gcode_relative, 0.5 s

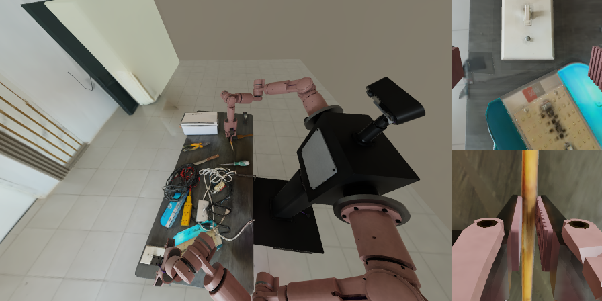R 437 -340 54, -2 6 -100, 94 33 0, 9. L 654 420 126, 50 0 -86, 0 -100 0, 80. Camera 390 376 865, 7 -60 -80, -99 -12 0

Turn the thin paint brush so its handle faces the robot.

T1 G91 G1 X3.6 Y0.7 Z13.7 A0.3 B0.0 C-34.6 S0.0
T2 G91 G1 X0.0 Y0.0 Z0.0 A0.0 B0.0 C0.0 S81.4
